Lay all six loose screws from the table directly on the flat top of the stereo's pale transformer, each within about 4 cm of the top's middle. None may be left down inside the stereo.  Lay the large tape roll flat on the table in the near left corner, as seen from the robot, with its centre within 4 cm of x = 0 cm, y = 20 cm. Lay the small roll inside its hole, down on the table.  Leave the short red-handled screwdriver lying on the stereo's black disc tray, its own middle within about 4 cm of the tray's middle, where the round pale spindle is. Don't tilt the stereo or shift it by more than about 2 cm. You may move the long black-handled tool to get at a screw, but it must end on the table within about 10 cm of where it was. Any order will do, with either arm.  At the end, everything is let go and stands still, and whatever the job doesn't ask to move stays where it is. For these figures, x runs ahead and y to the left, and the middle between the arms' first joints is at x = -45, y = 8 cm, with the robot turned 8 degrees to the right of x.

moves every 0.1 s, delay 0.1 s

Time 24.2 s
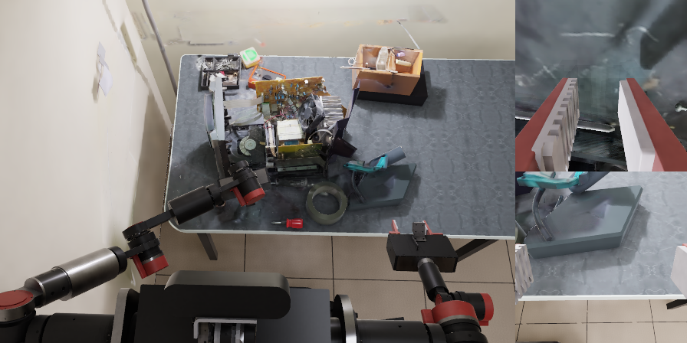C567 R592796339504565576600498497070e602774217 L487840375505599514402507481019e430756320

L493505501499510503500e500498502
L494504501500509503500e500498501
L494503500500509503500e500499501
L495503500500508502500e500499501
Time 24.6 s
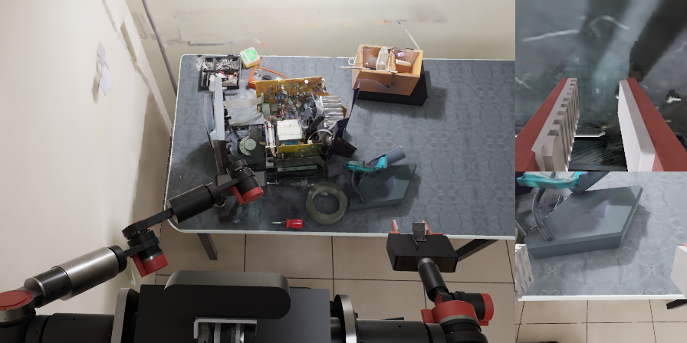C567 R592796339504565576600498497070e602774217 L484842376502599513400503495019e429756320

L495502500499506502500e500499501
L496502500499505502500e501498501
L498501501500504501500e500499501
L498501501500503501500e499500501
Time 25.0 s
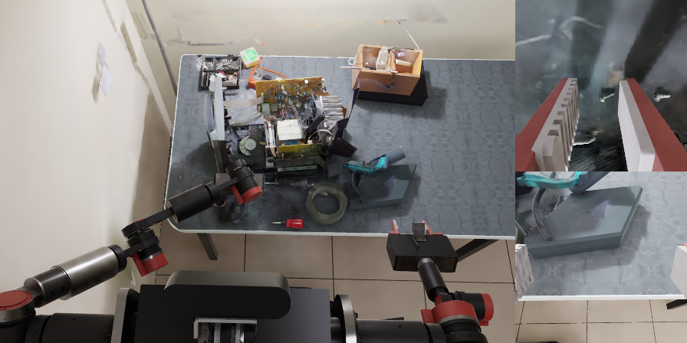C567 R592796339504565576600498497070e602774217 L482843376501599513400500503019e429755321

Le500500500
Le499500500
hold
hold
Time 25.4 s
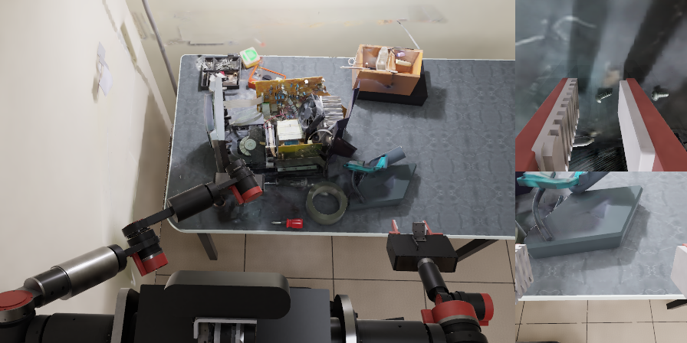C567 R592796339504565576600498497070e602774217 L482843376500599513400500504019e429755321

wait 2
L499500500
L498501500
L498502500
L498501501500501499500
L499501501
L499502501e504502496
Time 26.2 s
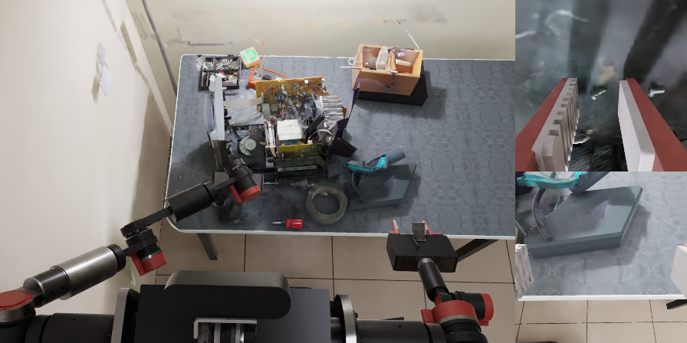C567 R592796339504565576600498497070e602774217 L481844377501599513400500505019e429756320

L500502501e506501496
L501502500
L500502501
L500502502
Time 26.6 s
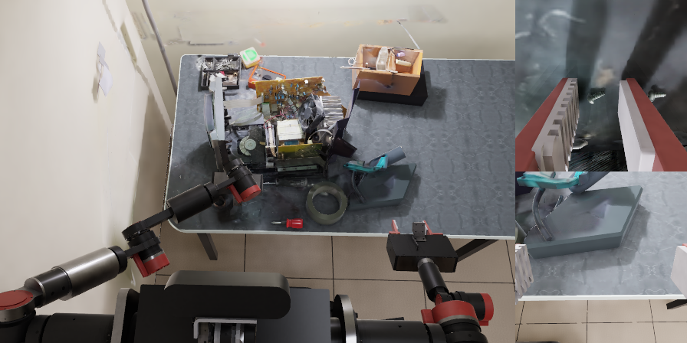C567 R592796339504565576600498497070e602774217 L481845377501599512400500505019e430756320

L500502502
L500500500
L500500500
hold
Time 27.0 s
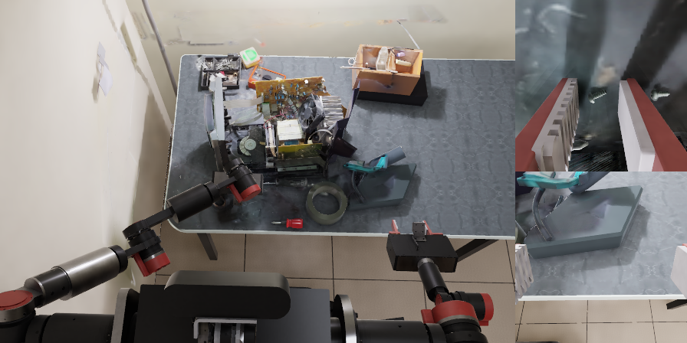C567 R592796339504565576600498497070e602774217 L481845377502599513400501505019e430756320

hold
L500501500
hold
L500501500500500500481
L500501500500500500481
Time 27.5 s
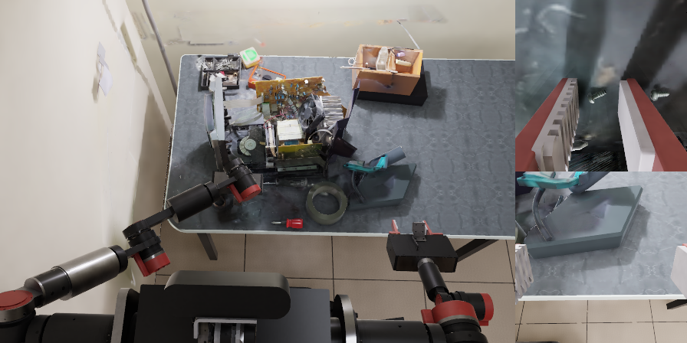C567 R592796339504565576600498497070e602774217 L480845377500599513400500506010e430755320

L501500501500500500489
L501500500500500500493
L501500500500500500493
L500501500500500500493
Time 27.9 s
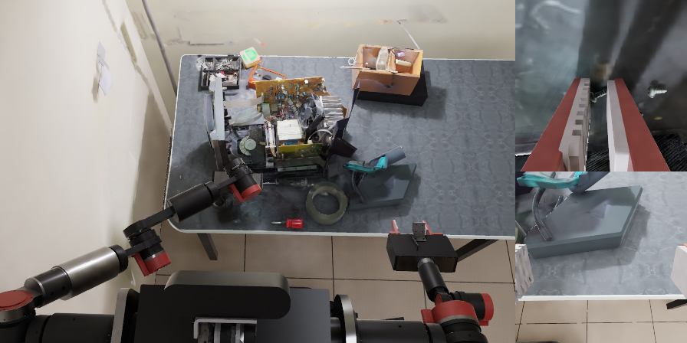C567 R592796339504565576600498497070e602774217 L481845378500599513400500506008e430755320

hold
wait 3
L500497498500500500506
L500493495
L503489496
